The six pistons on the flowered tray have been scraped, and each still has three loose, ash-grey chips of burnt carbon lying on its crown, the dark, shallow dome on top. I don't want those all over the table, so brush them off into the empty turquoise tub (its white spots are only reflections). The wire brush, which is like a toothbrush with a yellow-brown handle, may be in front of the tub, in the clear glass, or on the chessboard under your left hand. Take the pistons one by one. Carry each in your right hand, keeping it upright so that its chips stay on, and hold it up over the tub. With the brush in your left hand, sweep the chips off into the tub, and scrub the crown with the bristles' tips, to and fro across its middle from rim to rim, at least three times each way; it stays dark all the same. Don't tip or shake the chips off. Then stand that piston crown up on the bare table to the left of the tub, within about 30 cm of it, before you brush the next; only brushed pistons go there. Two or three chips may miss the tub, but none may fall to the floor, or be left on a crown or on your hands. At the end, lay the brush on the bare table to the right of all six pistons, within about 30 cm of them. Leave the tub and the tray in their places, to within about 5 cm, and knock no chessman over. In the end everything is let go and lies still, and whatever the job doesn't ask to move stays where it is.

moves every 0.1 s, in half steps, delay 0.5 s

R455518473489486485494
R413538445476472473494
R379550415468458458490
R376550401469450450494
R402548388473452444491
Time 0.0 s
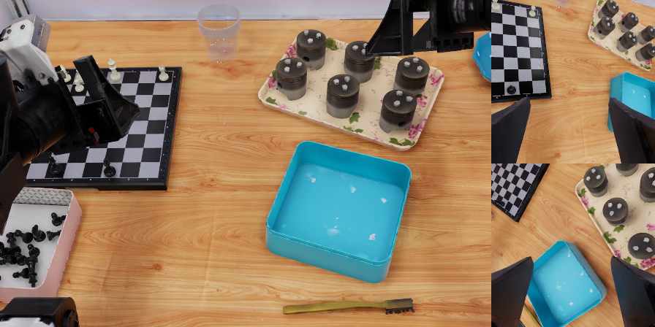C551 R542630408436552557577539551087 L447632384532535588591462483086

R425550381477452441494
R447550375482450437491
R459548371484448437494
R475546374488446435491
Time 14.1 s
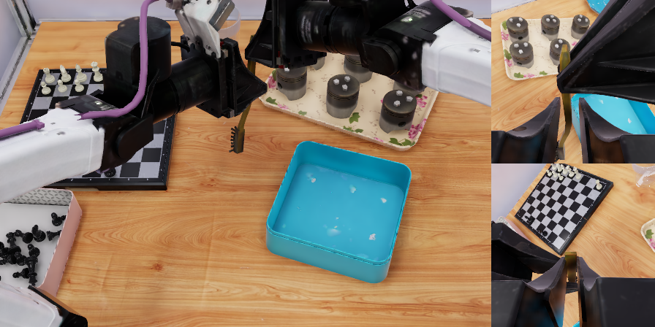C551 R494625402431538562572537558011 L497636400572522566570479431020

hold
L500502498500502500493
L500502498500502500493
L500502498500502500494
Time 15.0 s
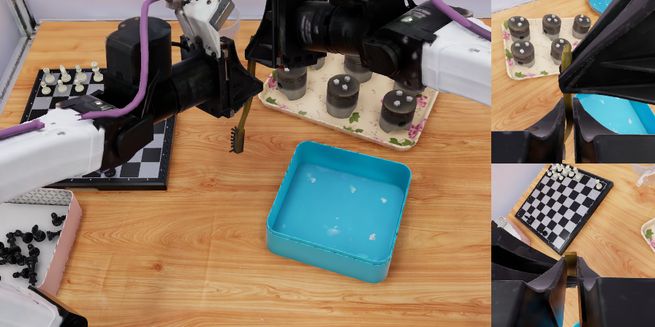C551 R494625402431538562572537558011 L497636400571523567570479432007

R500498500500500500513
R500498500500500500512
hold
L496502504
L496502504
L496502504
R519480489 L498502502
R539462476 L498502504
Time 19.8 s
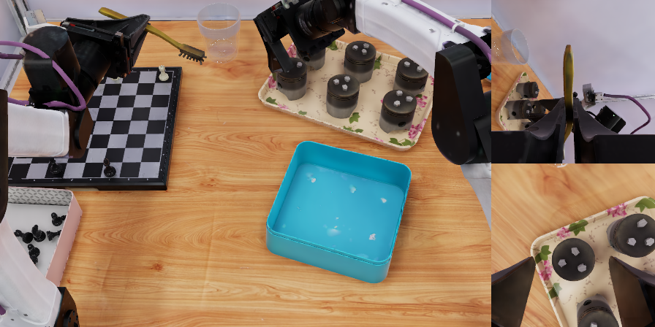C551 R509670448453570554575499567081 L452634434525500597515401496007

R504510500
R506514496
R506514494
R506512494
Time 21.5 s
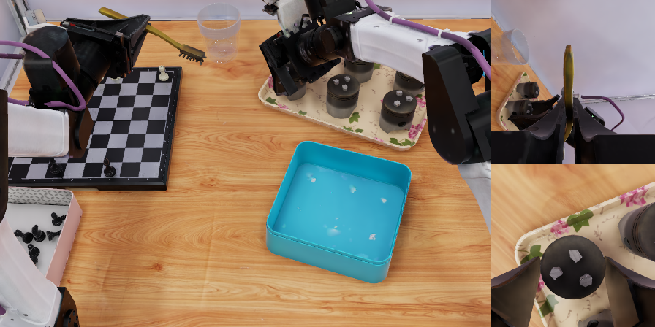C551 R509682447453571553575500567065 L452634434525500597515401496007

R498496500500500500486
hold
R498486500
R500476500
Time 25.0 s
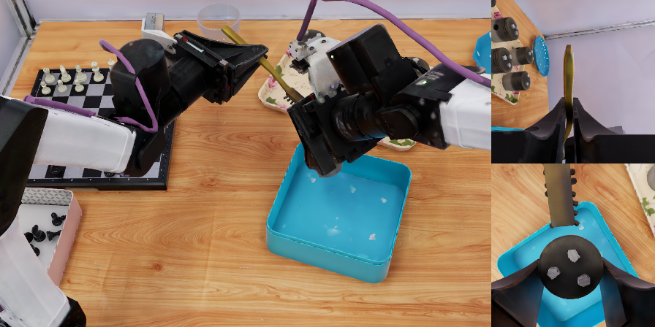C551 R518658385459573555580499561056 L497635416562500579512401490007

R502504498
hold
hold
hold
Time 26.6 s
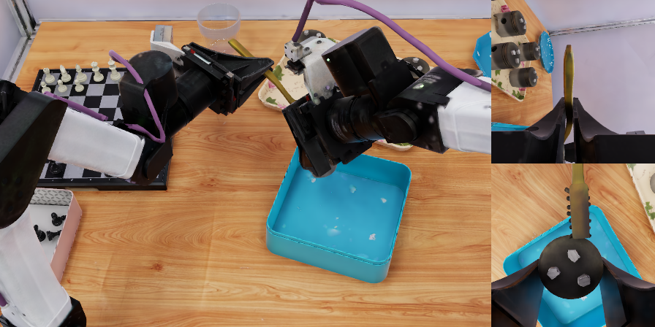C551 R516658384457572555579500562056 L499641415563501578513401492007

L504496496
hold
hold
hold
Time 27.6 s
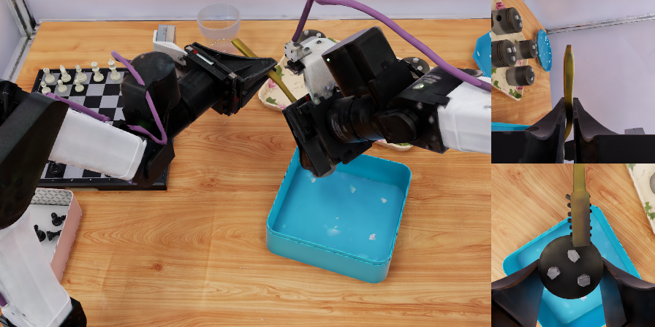C551 R516658384458572555579499562056 L501640414564500577512401490007

R510500507498504500490 L437506556496480498494
R519500515498508500490 L420504569492474494494
R533500526498512500490 L441508549496482498494
R542498534500516502490 L468510526500490504494
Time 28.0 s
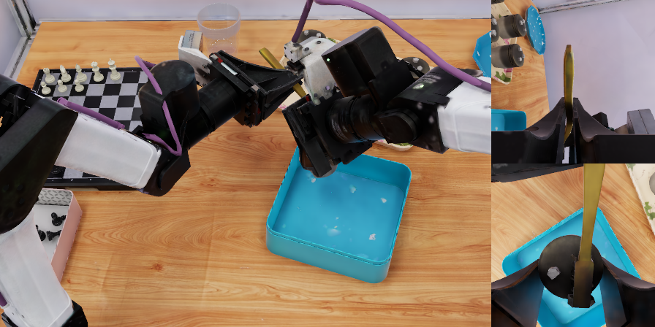C551 R517658384458572555579499562056 L511639405572499569510401488007

R534498528500514502490 L510510493502504506494
R517498515500508502490 L536510472502512506494
R502498502 L557510453502518504494
R494498498500498502490 L570508440500522504494
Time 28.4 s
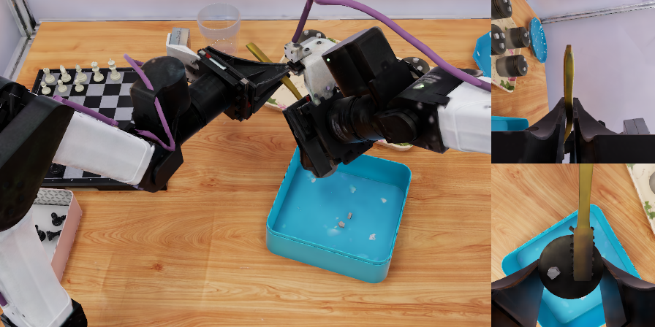C551 R517658385458572555579499561056 L504639411567499574510401490007

R483498489500494502490 L523508479500508504494
R473498480500492502490 L475508523500492504494
R475498483500492502490 L435508558496478500494
R483498489 L416506573492474496494
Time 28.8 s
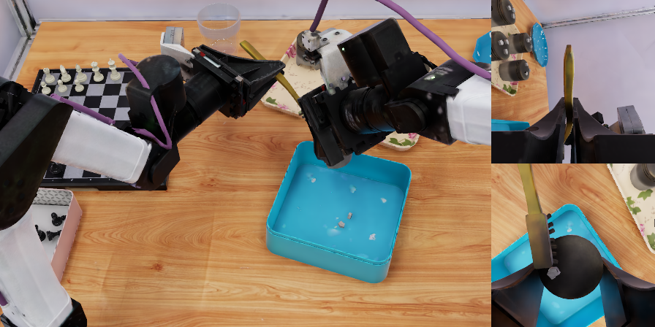C551 R522658389462572558583499556056 L505639411567499574510401490007

R496498498 L464508530496490500494
L521508483502506506494
L565510446504520506494
L585510425504528506494
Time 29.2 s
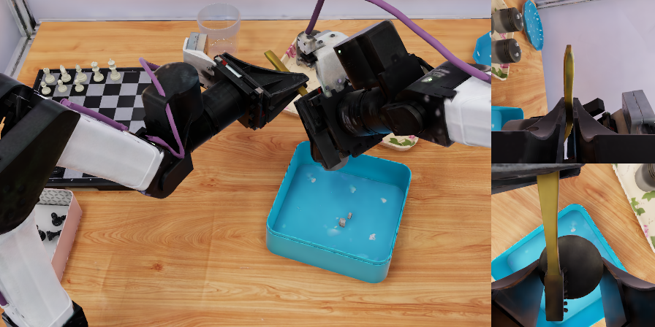C551 R520658387460572557581499558056 L510639406572499570509401489007

L530508474502510506494
L470508526502490504494
L430508564500478504494
L411508577500472504494
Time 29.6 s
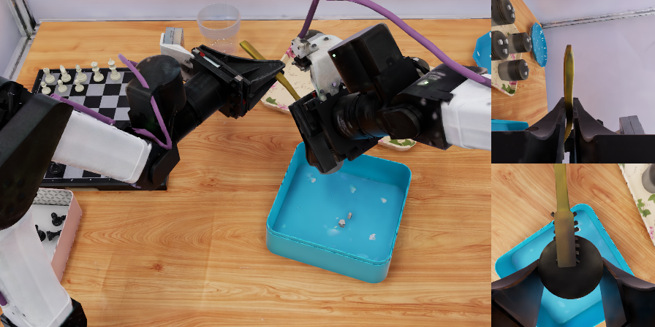C551 R519658386460572556580499560056 L505639410568499574509401490007

L437508554500480504494
L466508528500490504494
L487508511
L492508508
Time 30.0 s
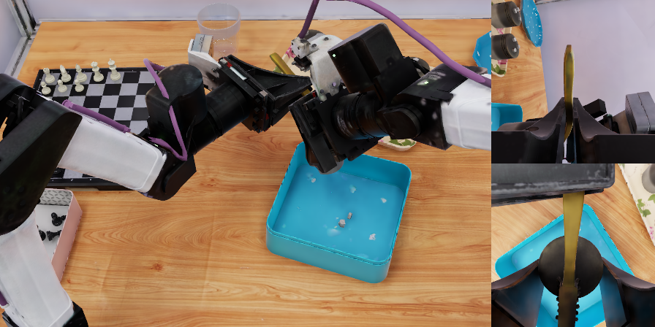C551 R519658386460572556580499560056 L512639405573499569509401489007

L492508508
L492508508
L494508506
L496506504
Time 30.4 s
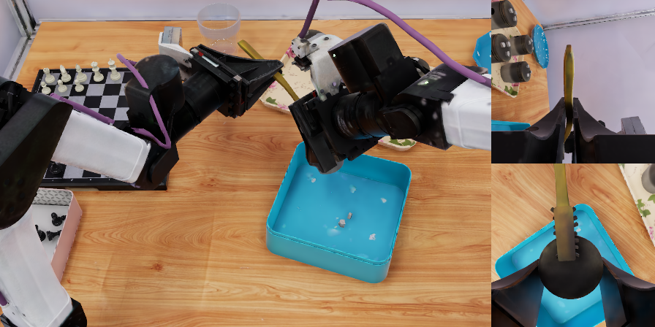C551 R519658386459572556580499560056 L503640412565499576510401490007

L496506504
L496506504
L498506502
L500506500
L502506498
L502504498
L502504498
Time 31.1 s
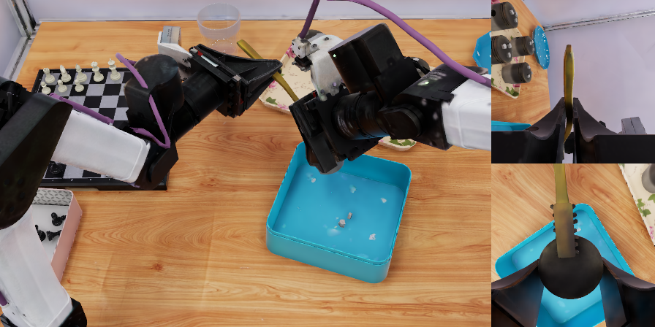C551 R519658386460572556580499559056 L502640413565499576511401489007

L502504498
L502504498
L502504498
L502504498
L502504498
hold
R498498502
R496498502 L525502481500508500494
R496498502 L548502463500514500494
R496498502 L572502440500522500494
R496498502 L593502419500530500494
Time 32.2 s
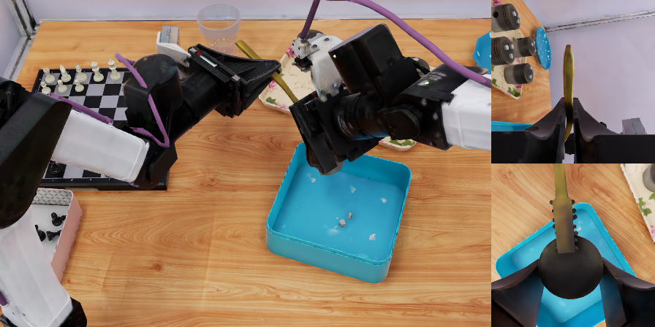C551 R519658386460572556580499559056 L502640413565500576512401489007

R496496502 L542500462500514500494
R496496502 L483500517502494500494
R496498502 L432494562498476496494
L407492583494466492494
L456494541500480496494
L514498493506498502494
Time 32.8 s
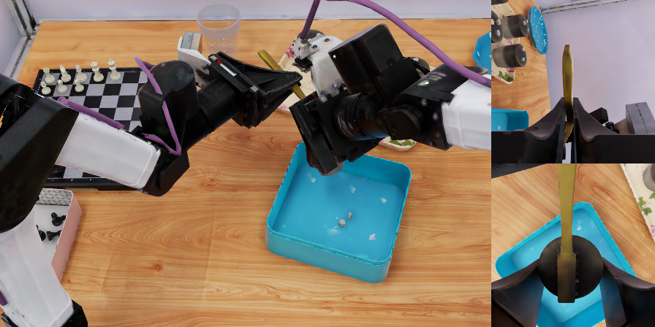C551 R519658386460572556580499559056 L511641405573501569511401489007

L563496450508514504494
L586496427508524502494
L538496468506508502494
L479496523506490502494
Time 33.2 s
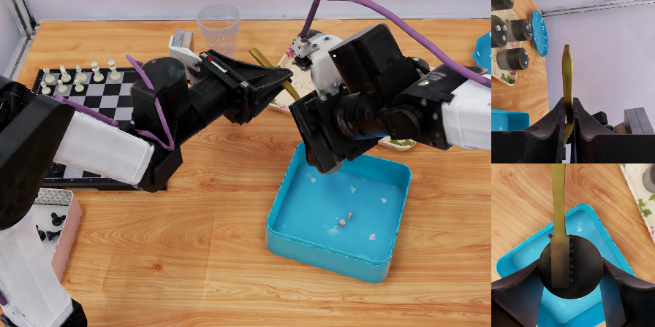C551 R519658386459572556581499559056 L505641410569501572510401492007

L430492566500474496494
L405490585496466492494
L455494543502480498494
L514496493508498502494
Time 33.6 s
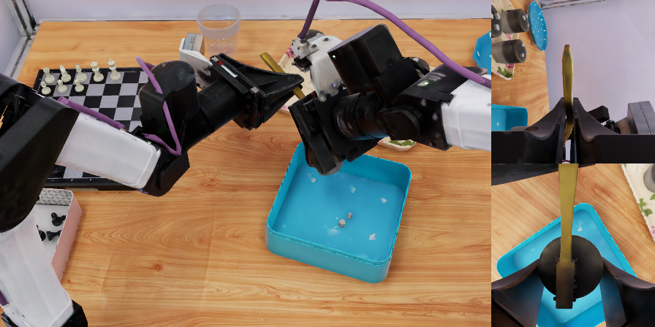C551 R519658386459572556580499560056 L512641404574501567510401491007

L565494450510514505494
L589494425508522502494
L538496470506508502494
L479496525506488500494
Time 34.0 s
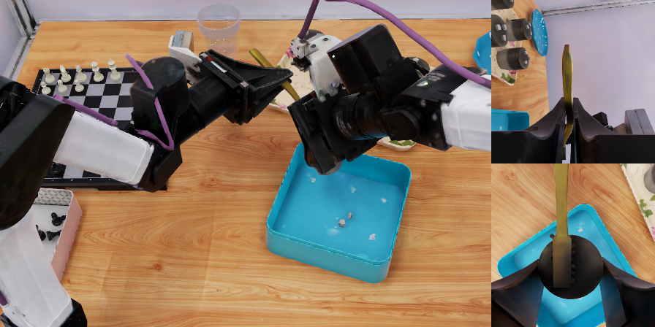C551 R518658386459572556580500560056 L504641410569501572509401493007

L428490568500472496494
L403490589496464492494
L370472603502454498494
L345452609508448504494
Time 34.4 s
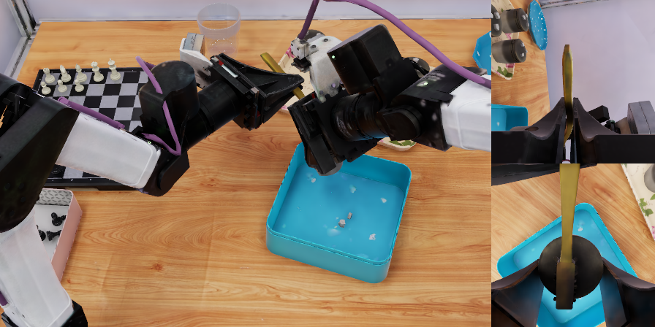C551 R519658386459572556580499560056 L512641404574501567510401490007

R452498495500490500490 L328436606510446505494
R405500486500480500490 L322414598514446501494
R363504478498472498490 L321410584518446497494
R347514471496468498490 L320426572516448497494
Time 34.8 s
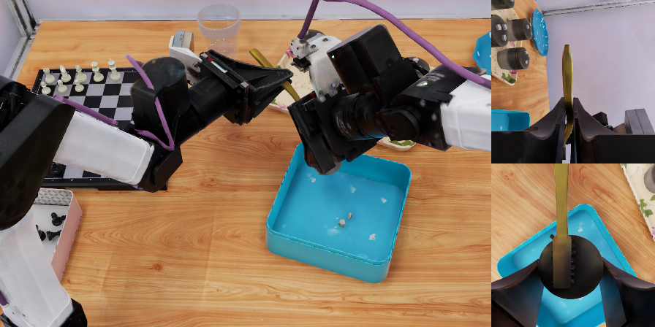C551 R518658386459572556580499560056 L504641411569502572510401493007

R355516472494472496490 L314442557514448497494
R361514476496474496490 L309446549516448497494
R363512474494474496490 L308440533518448497494
R366516468494472494490 L306436523520448499494
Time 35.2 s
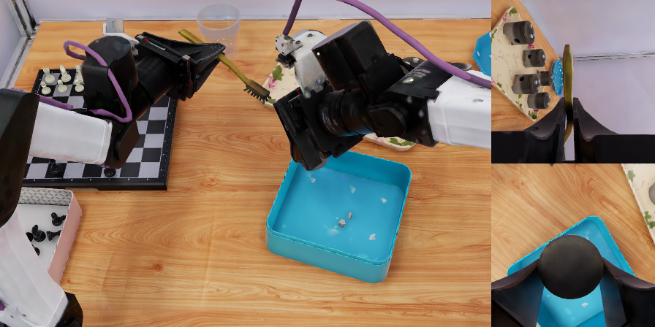C551 R510656386455570555577499564056 L477640426548507588516401499007

R372528465493468490490 L369436512520462499494
R374542461491464487490 L429436508520478499494
R406578460491470485490 L480436507520490499494
R438610462491476485490 L498436506520494499494
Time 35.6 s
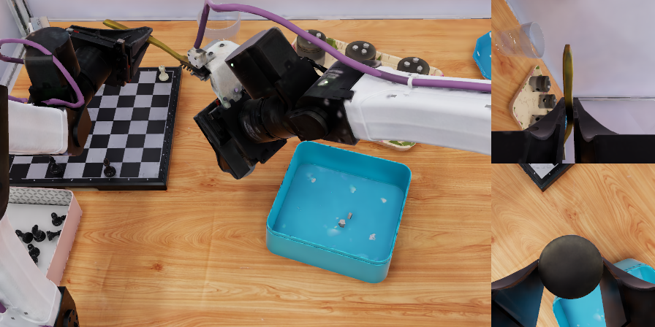C551 R484656383445569548565499576056 L448640435524509597516401505007

R482638467491484483490 L498436506520494499494
R497642478493488490490 L498436506520494499494
R507620484496492492490 L500438504520496499494
R507596484496492494490 L500444502518496499494
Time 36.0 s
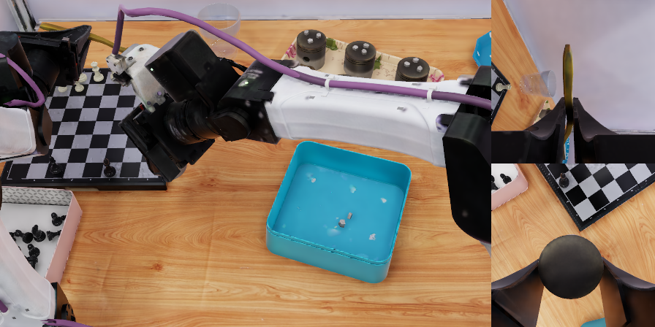C551 R459656382438566542556499583056 L427640436506509599516402508007

R505570486498492496490 L498462502514498499494
R505556486498492498490 L498484502506498500494
R509550484496492496490
R513548483494492492490 L500508500
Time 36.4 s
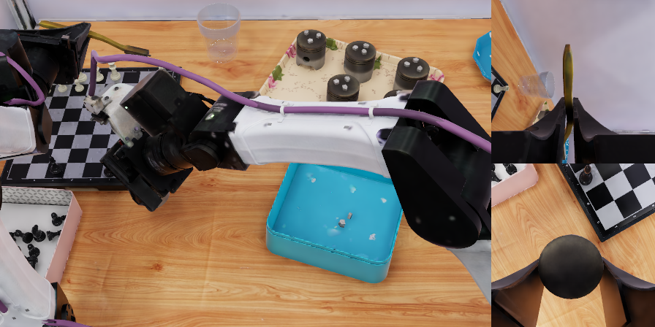C551 R454672379439570537551499586056 L427638437505507600516401506007

R515546481495492490490 L500508500
R517544481495492490490 L502508500
R517542481495492490490 L502508500
R517542479495492490490 L502508500
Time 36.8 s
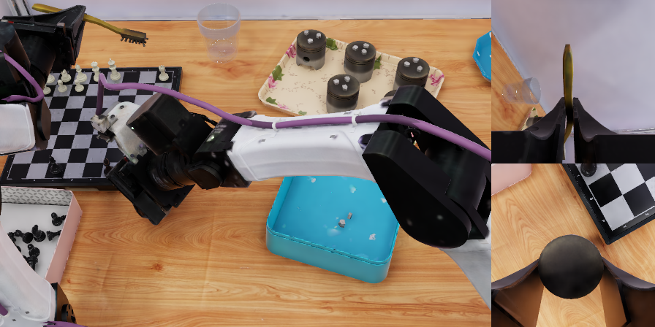C551 R453678380438569538551499586056 L427631437504499600516401498007

R517540481493492490490 L500508500
R511530485494494492490 L500508500
R507516490496496496490 L500508500
R506506492 L500508500
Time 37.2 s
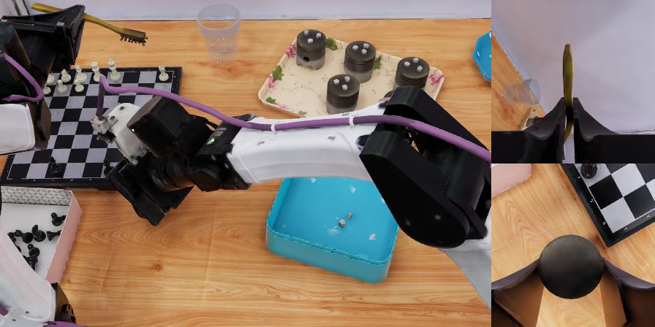C551 R452679380438568538551499586056 L427631437503499600516401498007

R506506494 L500508500
R506506494 L500506500
R506506494 L500506500
R506506494 L500504500
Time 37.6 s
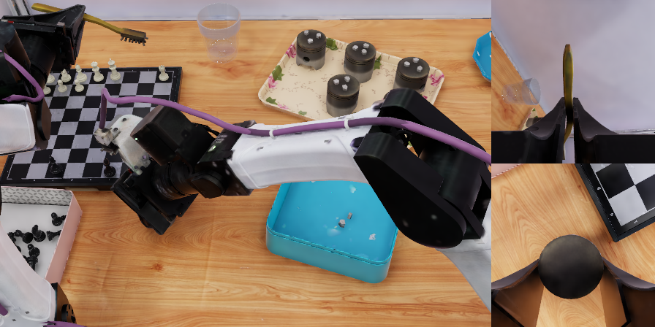C551 R454683378439571535549499587056 L427631437503499600516401498007

R506506494
R506506494
R506506494
R506506494
